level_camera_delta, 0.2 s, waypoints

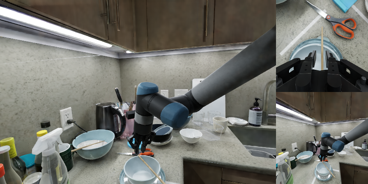R -5 337 547, -13 96 24, 89 1 45, 22. Camera 441, -1 15 99, 100 4 0

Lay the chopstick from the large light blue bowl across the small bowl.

R441487530490519508499
